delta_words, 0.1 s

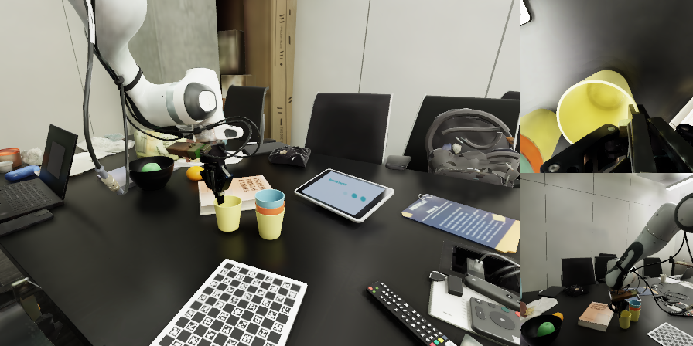R -116 344 685, 10 99 -11, -70 15 70, 3. Camera 427, 0 36 93, 100 1 0

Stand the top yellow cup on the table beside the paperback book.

R right 2 down 12 away 7 tipaway 1 close 1
